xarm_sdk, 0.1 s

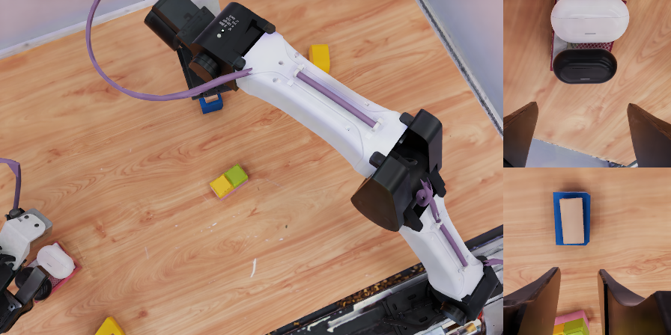R 482 -71 115, 48 -4 -87, -8 -100 0, 36. L 290 345 94, 9 -18 -98, -86 -51 1, 80. Camera 157 -6 755, 24 -10 -96, -39 -92 0
right.set_servo_cartesian([482.2, -71.4, 114.6, 179.9, -29.0, -4.8])
right.set_gripper_position(334)
left.set_servo_cartesian([289.9, 344.8, 94.2, 179.2, -11.4, -59.2])
left.set_gripper_position(745)

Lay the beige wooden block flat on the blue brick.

finish()
